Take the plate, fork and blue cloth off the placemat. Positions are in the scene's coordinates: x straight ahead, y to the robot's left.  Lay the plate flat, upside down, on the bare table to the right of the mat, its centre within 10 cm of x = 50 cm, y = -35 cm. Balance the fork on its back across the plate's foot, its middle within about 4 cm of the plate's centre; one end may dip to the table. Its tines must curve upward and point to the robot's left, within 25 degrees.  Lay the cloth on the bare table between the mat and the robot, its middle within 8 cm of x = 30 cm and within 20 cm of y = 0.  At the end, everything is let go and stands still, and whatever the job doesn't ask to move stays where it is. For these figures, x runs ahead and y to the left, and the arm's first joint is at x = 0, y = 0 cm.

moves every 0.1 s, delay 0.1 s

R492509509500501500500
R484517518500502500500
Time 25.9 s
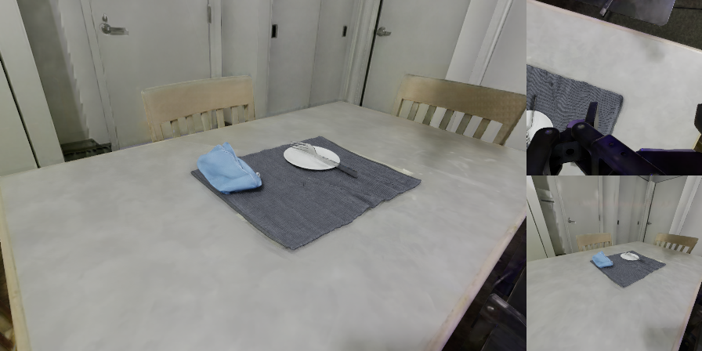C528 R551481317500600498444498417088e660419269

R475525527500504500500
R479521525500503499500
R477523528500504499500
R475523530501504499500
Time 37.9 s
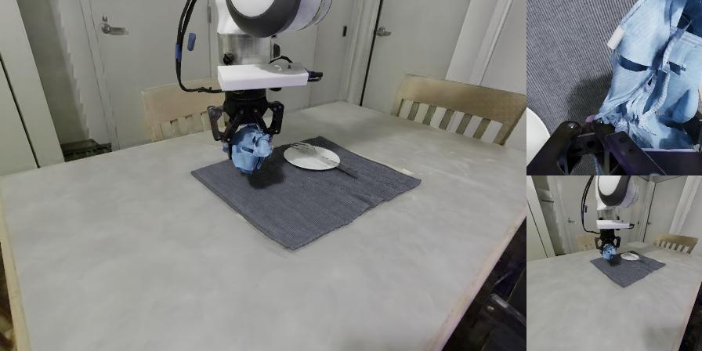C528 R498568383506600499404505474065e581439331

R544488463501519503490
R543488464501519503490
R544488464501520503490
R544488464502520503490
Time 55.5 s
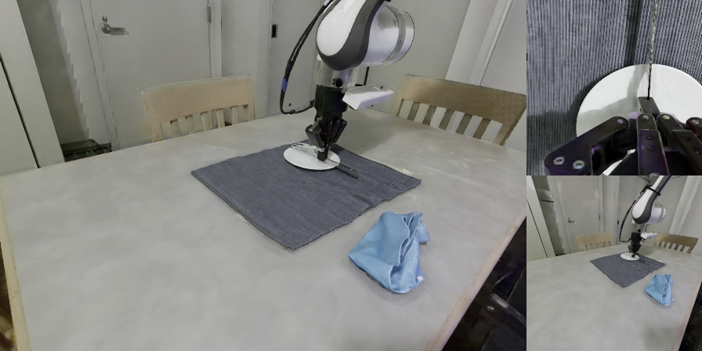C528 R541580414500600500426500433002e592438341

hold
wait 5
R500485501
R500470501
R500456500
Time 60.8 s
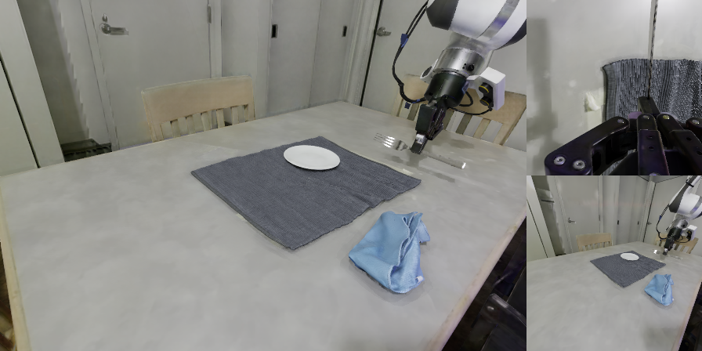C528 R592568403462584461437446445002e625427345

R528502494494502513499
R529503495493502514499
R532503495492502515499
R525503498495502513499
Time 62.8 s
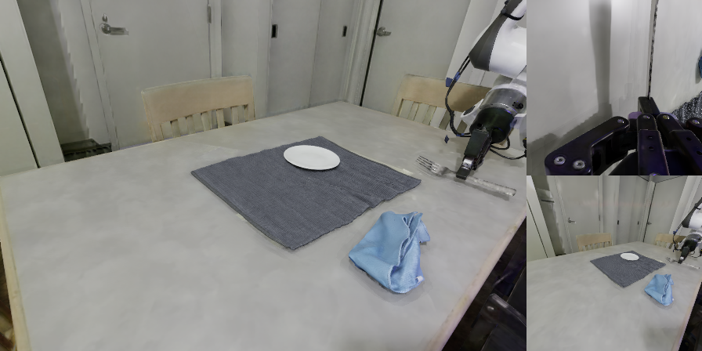C528 R616579396445564446450423459002e638442359

R495502506504502503499
R495502506504502503499
R495502506504502503499
R496502505503502502499
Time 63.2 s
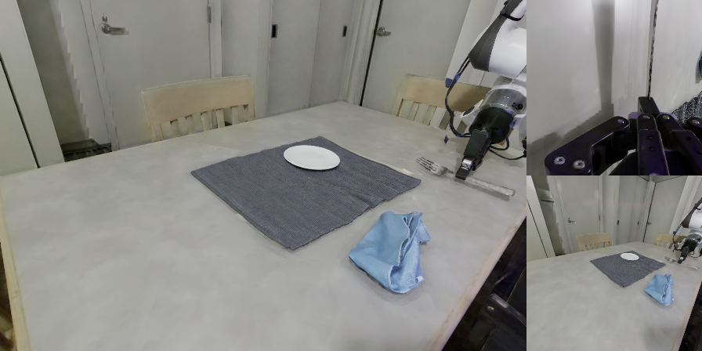C528 R616579397444564447451423459002e638442359

R497502504502502502499
R498502502
R499501500
hold
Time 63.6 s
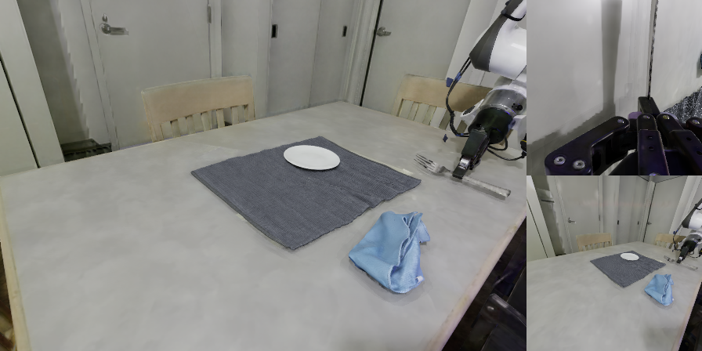C528 R615579398442564449452423458002e639442359

hold
hold
hold
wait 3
R500500499500500499517
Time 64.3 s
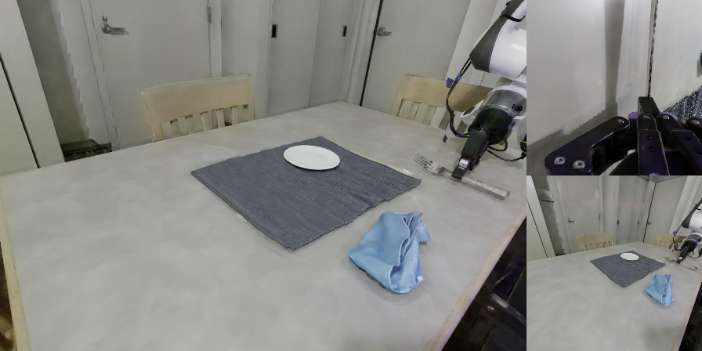C528 R615580398442564449452423458002e639442359

R500500499500500499517
R500499499500500499514
R500499499500500499505
hold
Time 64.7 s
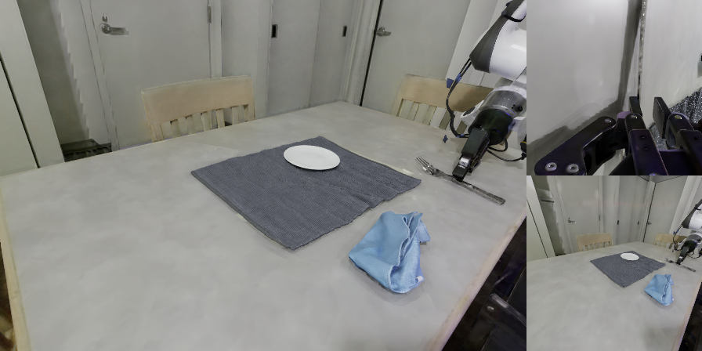C528 R615580398442564449452423458019e639442359

hold
hold
hold
hold
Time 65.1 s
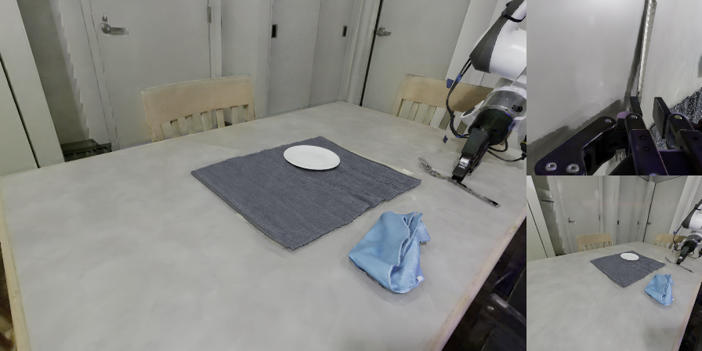C528 R615580398442564449452423458019e639442359

hold
hold
hold
hold
R499480506
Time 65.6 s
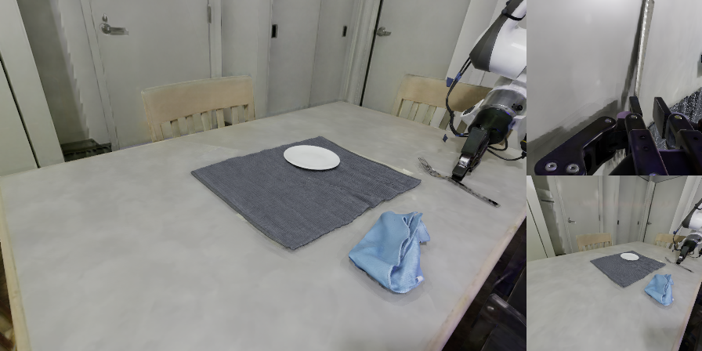C528 R615579398442564449452423458019e639441359

R498459512500501500500
R484461518499503501500
R471470520498504502500
R460485520498506503500
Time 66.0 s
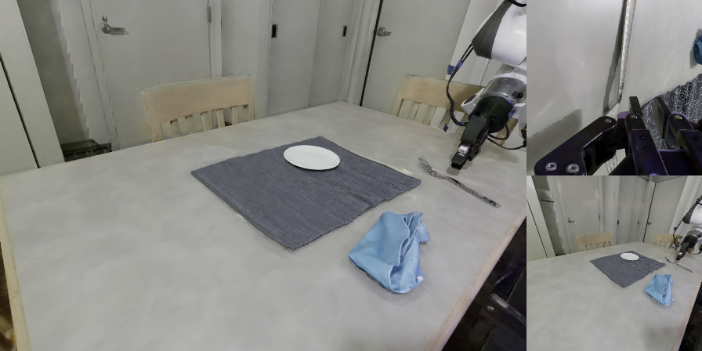C528 R613572402442566452450425458019e638438356

R465496514497504504500
R465503516497505504500
R465507521498506503500
R461510526498507503500
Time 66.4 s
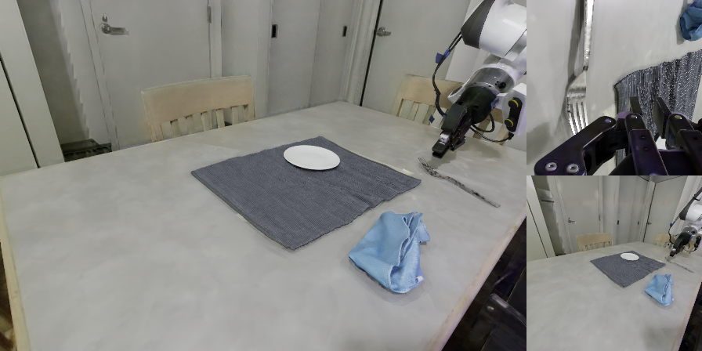C528 R602569405438564454449423462019e635437355

R468511523498505503500
R466512525498505503500
R464512527499506503500
R459512530499506503500
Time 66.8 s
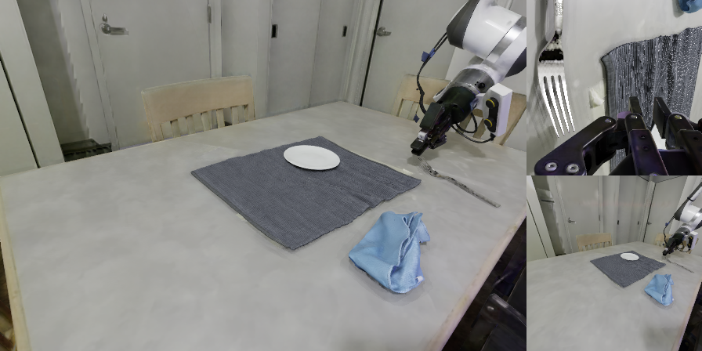C528 R591569409435562457448422466019e633439357

R467511525499505503500
R465512525498505503505
R463512527498506503505
R459512530498507503500
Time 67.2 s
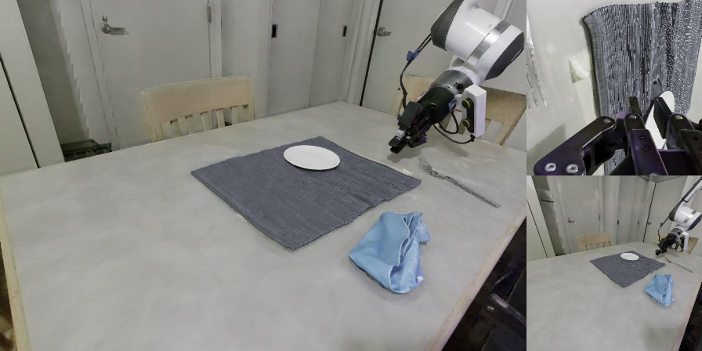C528 R581571414432561460447421469022e630442359

R466512526499505503500
R467512525499505503500
R469511524499505503500
R471511524499505503500
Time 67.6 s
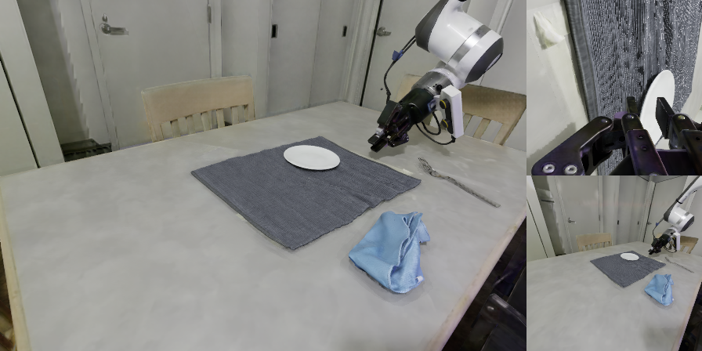C528 R570572419429560463447420472024e627445361

R477510520499504502500
R479510519499503502500
R481509518499503502500
R483509517499503503500
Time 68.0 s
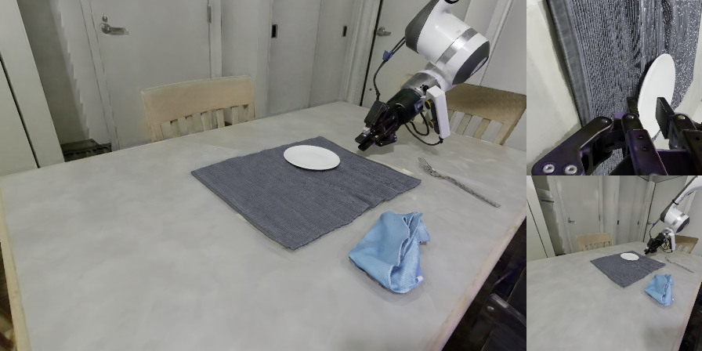C528 R564573422427560466446420475024e626447362

R485509516499502503500
R487509515499502502500
R487508515
R487508514
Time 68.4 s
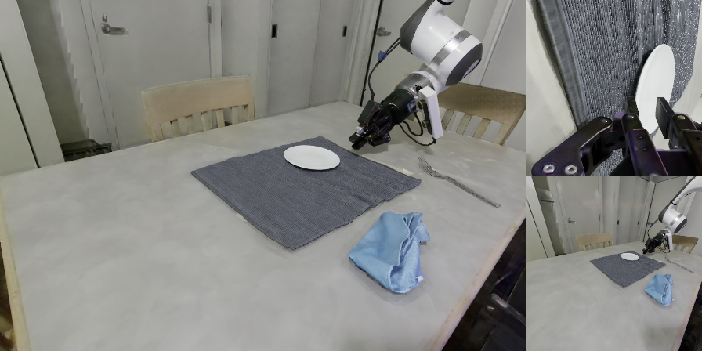C528 R561573424426559466446419476024e625448363

R487508513500502502500
R488508513500502503500
R491508512500502503500
R494508511
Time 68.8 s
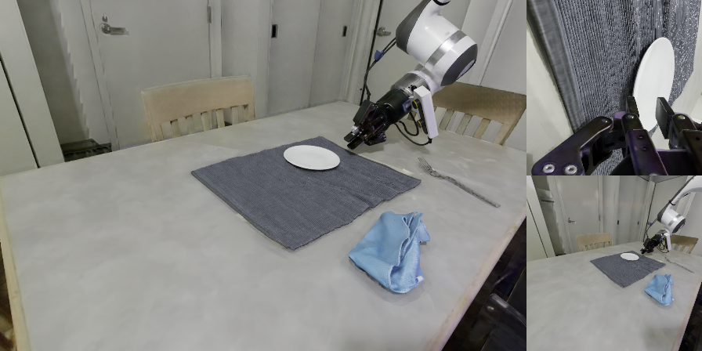C528 R558573425426559467446419477024e624449364

R495507510
R495507510
R495506510
R496506508
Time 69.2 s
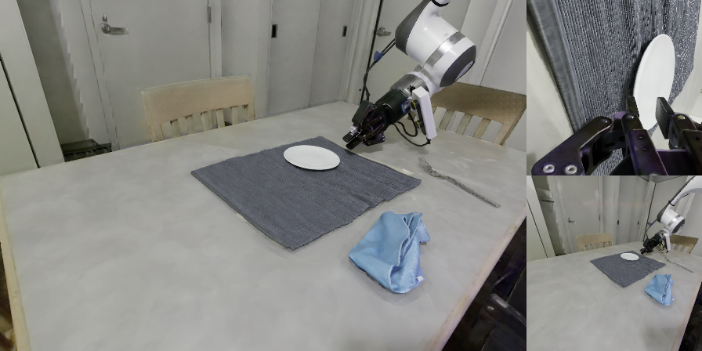C528 R558574426425558468446419477024e624450364

R497505505
R499502503
hold
R501497500
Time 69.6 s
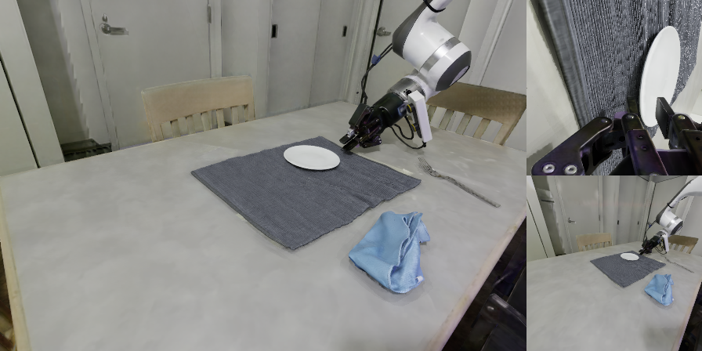C528 R557576428425558468447418478024e624453366

R501496498
R501496497
R501497497
R501497497
R501497497
R501497497
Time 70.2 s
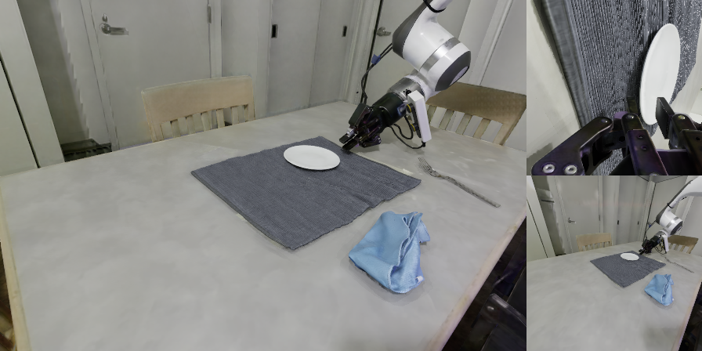C528 R557576428424557469447418478024e624453366

R501498497
R501498498
R501498498
R501499498
R501499498
R501499498
R501499498
R501499498
R501500498
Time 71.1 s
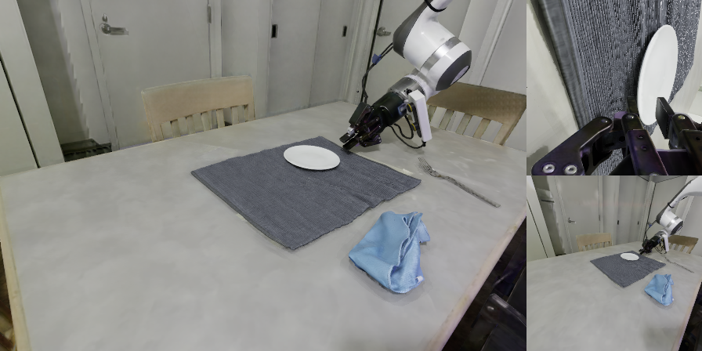C528 R557575428424557468448418478024e624453366

hold
hold
hold
hold
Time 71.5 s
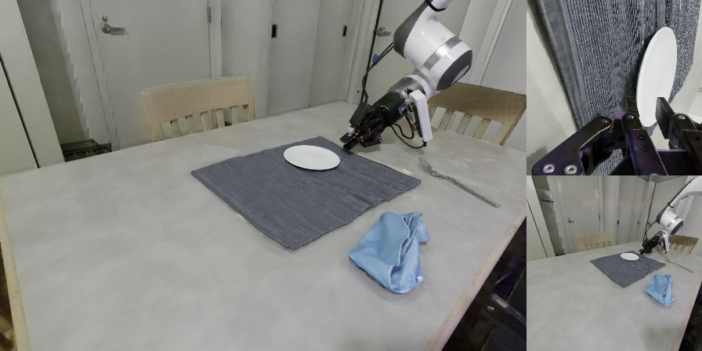C528 R557575427424557468448418478024e624452365

hold
R498503500
R496505499
R496506498
R494508498
R492509498
R492509500
R491511500
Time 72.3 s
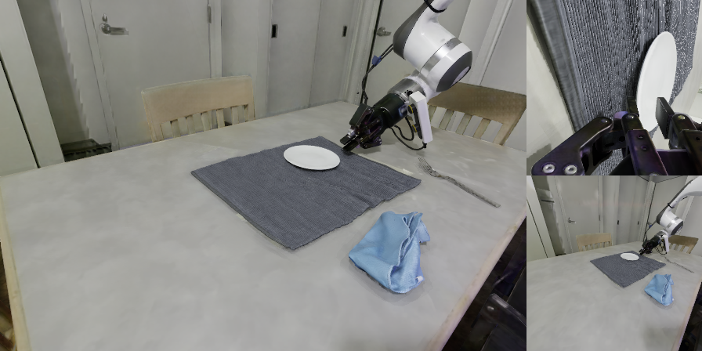C528 R556576426424556467448417478024e624452365

R490513501
R491513502
R489514502
R488514502
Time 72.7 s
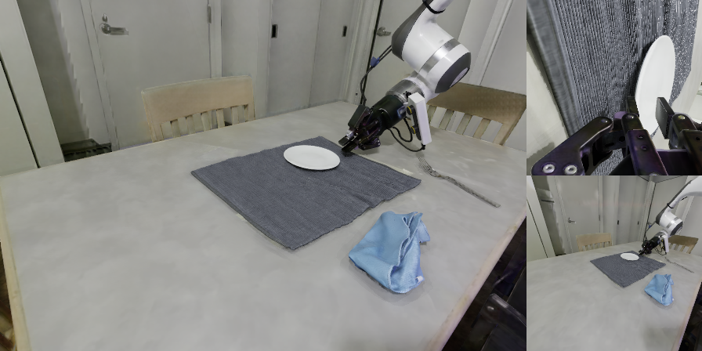C528 R555576424424556466449417478024e624452365

R488513503
R488512503
R487512503
R488511503
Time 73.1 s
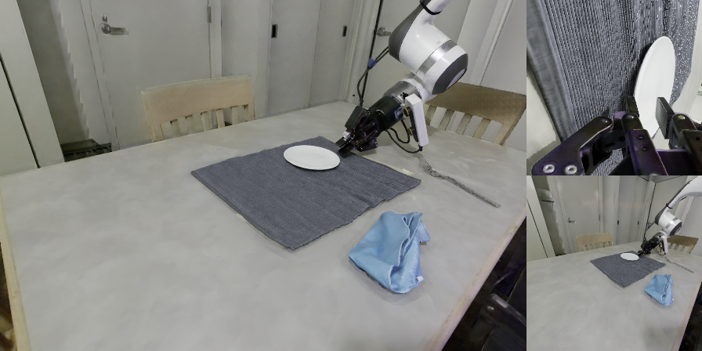C528 R553577423424556466449417478024e623452365

R488511503
R488511502
R489511503
R490511503
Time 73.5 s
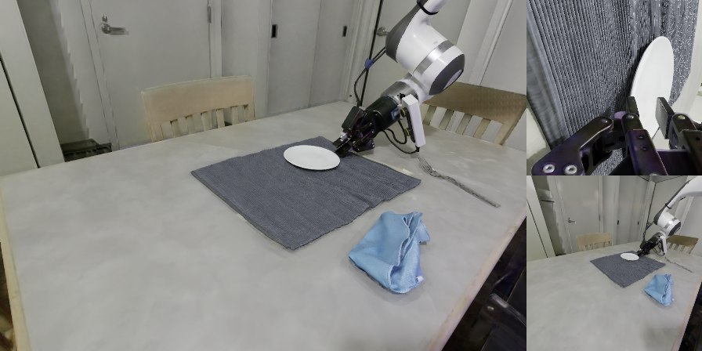C528 R551577423424556466449417478024e622452365

R490511504
R492510504
R493511504
R494511504
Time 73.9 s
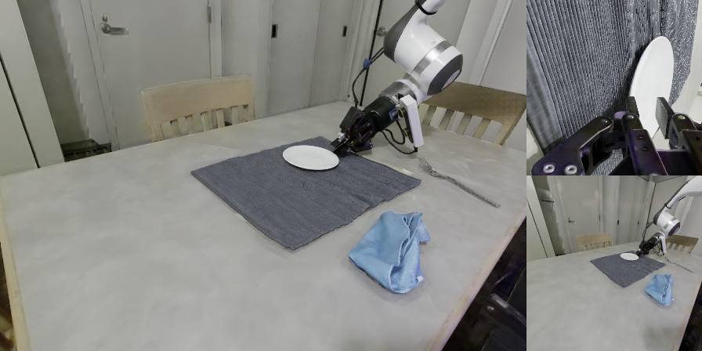C528 R550577422424556466449417478024e621452365

R494511504
R494510504
R494510505
R494509504
R496508503
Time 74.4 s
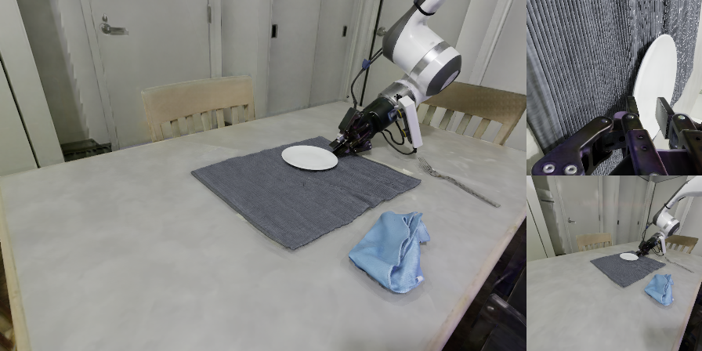C528 R549578423424557468448418478024e621453365

R498504503
R500501504
R501499505
R501499504
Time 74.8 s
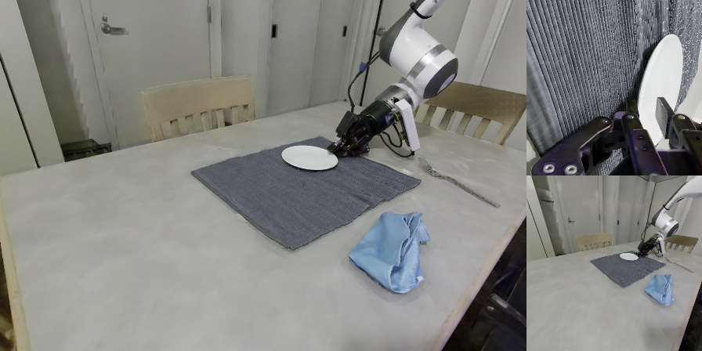C528 R548580422425557468447418478024e620453366

R501499503
hold
hold
hold
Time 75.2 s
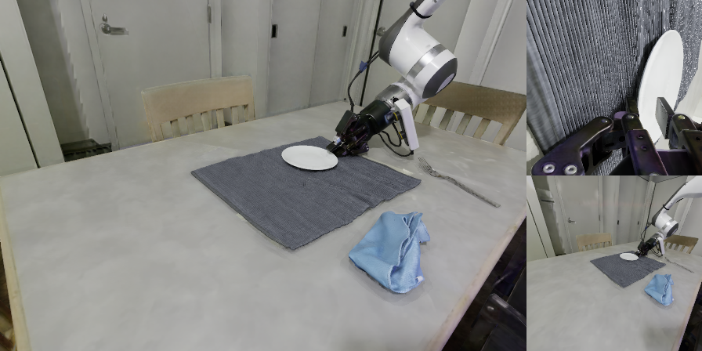C528 R548580423424557468447418477024e620454366

hold
hold
hold
hold
R500499499499499500477
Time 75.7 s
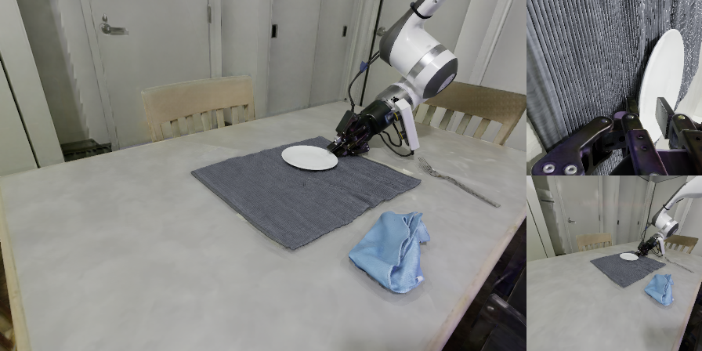C528 R548580424424557469447418477024e620454366

R500499499499499500477
R500499499499499500480
R500499498499499500490
R500499498499499500495
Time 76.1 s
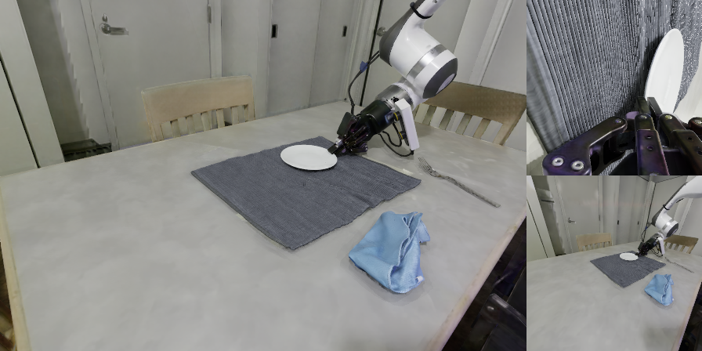C528 R548580424424557469447418477005e620454366

R500499498499499500495
R500499499500499499495
hold
hold
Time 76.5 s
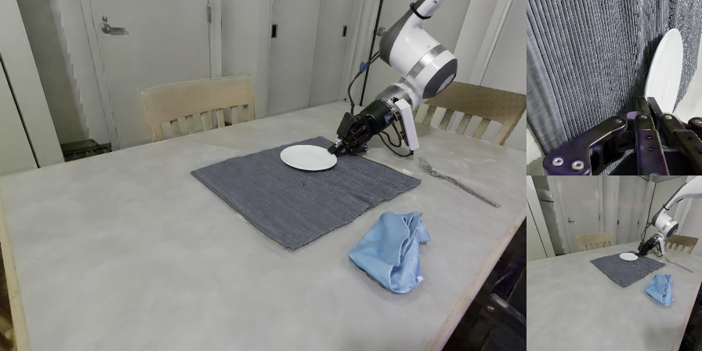C528 R548580423424557468448418478005e620454366

hold
hold
R505482500501500495495
R508464501503500490495
R514451502507499484495
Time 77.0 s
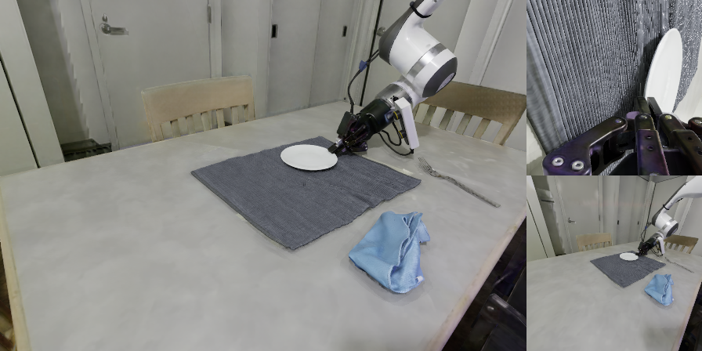C528 R548579424425558468447419477005e620453365

R518442501510499479495
R522445498512500475496
R523451496512500474497
R525459494513501474497
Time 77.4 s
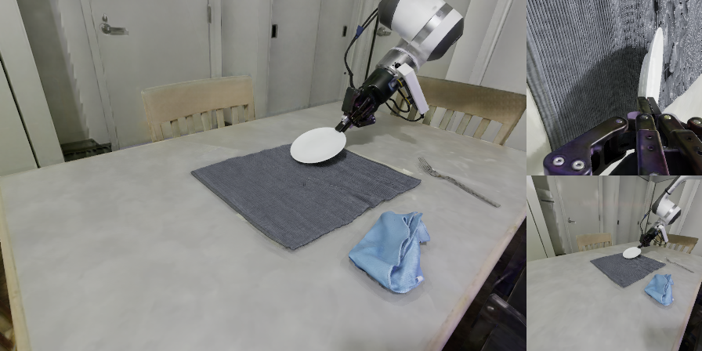C528 R552564428439574470433432469004e617441357

R526466495513501474497
R526471496513501475497
R526474497514500475497
R525475498514500476497
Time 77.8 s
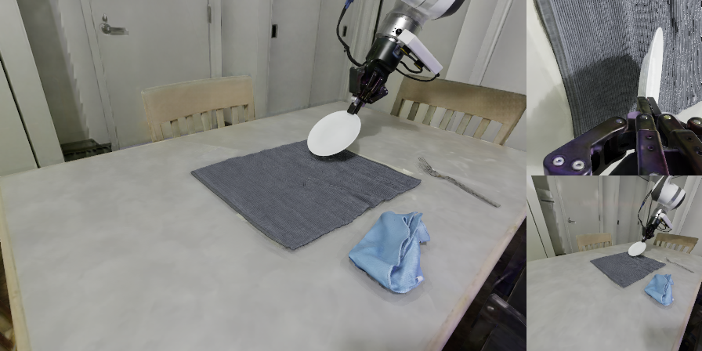C528 R559554428462590479419457461004e613431345

R524476499514500477497
R523477500514500478497
R523479500515500478497
R522481500515499478497
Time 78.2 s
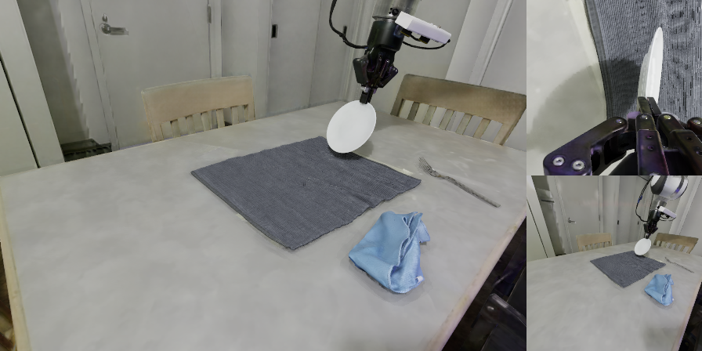C528 R566548430488599490411485456004e610425338

R521483500515498479497
R519485500514498480497
R518487500514498480497
R518490500514498480497
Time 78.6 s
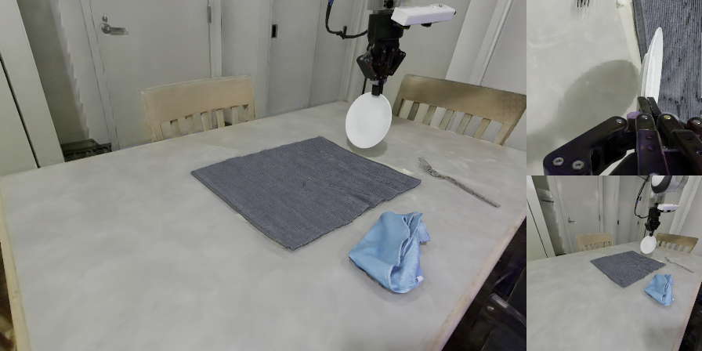C528 R573543432514599504412514455004e608423332

R518492499513497480497
R518494498512497480497
R519496497512497479497
R519500497511497479497
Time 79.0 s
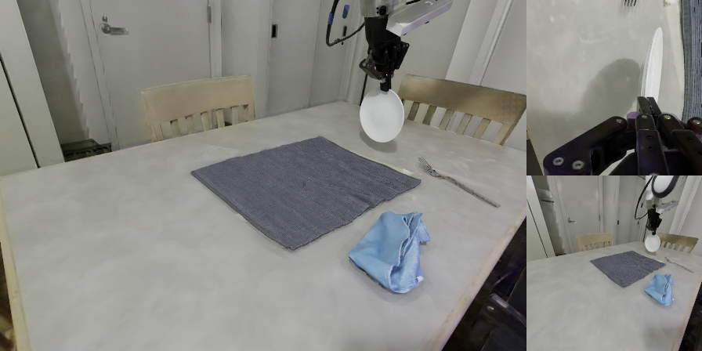C528 R579540434536591519419541458004e605423330

R519504498511497478497
R518511499511497478497
R518516500511497478497
R517521500511497478497
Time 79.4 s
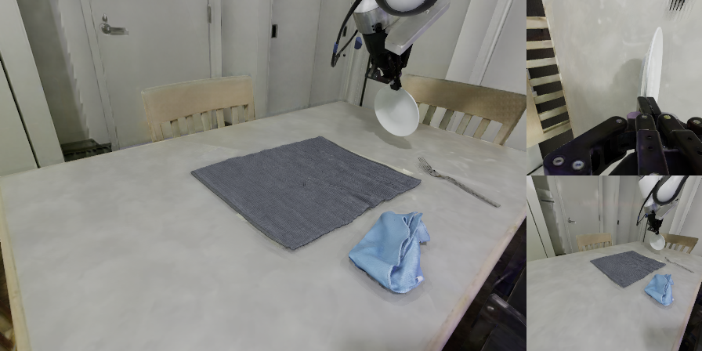C528 R586540436556577531432564464004e601424329

R518523500511497477497
R518525501511497477497
R517526502511498477497
R517528503511498477497
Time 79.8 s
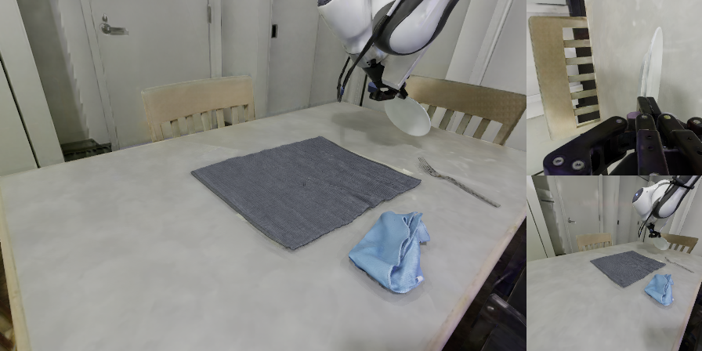C528 R592545437571557541450582473004e592430331

R516529505511497476497
R512532505509497480497
R508532505507498484497
R505528504504499489497
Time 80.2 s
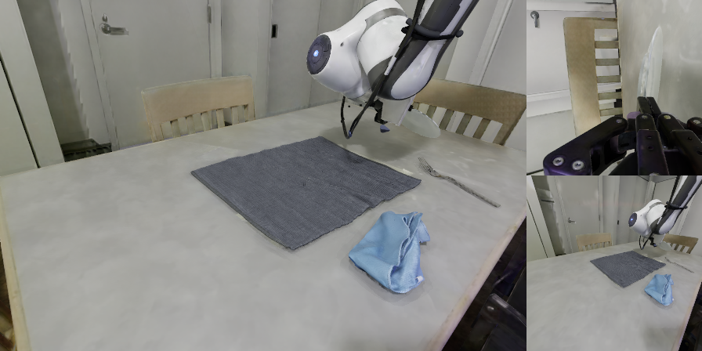C528 R597553437580535548469594483004e581440333

R502523503502499493497
R501519502500499496497
R501516500499499497497
R501512499
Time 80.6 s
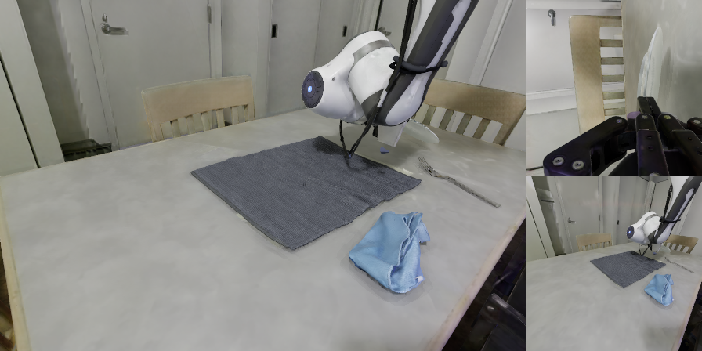C528 R598559439582528550475596487004e576448335

R501512497
R501513497
R501513496497500499497
R501513496497500499497
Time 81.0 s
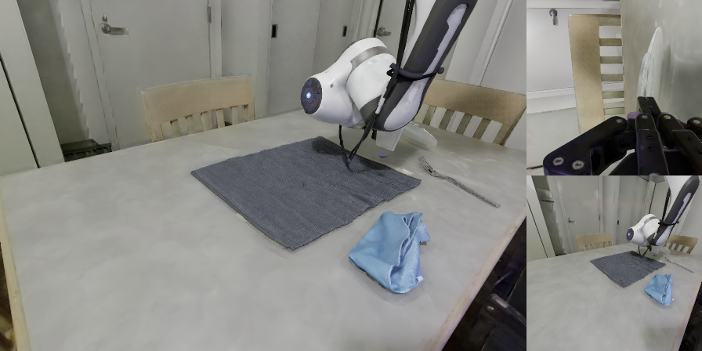C528 R598561439582527551476596488004e575450336

R501513496497500499497
R501513495497500500497
R501514495497500500497
R501512495497500500497
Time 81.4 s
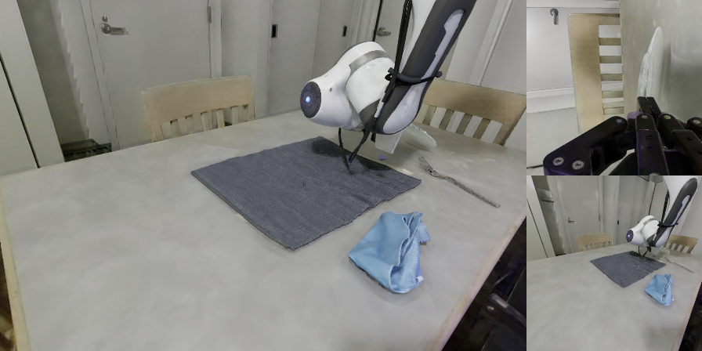C528 R598562439582526551476596488004e574452336

R501511495496500500497
R501511495496500500497
R501510494496500500497
R501510494496500500497
R501509495496500500497
